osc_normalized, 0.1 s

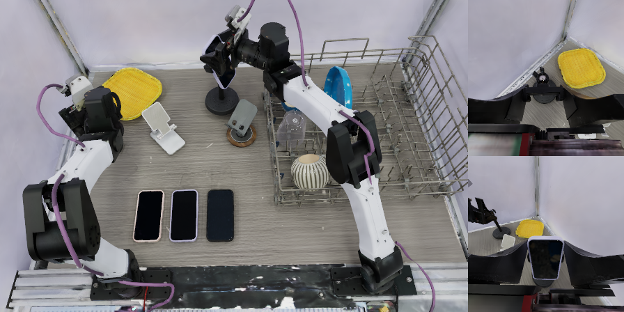R 560 86 277, 50 87 2, 86 -50 10, 76. L 415 431 170, 67 65 -36, 69 -73 -3, 73. Camera -161 16 945, 50 2 -87, -1 -100 -3

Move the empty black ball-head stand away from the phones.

[0.000, -0.002, 0.000, 0.000, 0.000, 0.000, 0.20, 0.002, -0.001, 0.000, 0.000, 0.000, 0.000, 0.25]
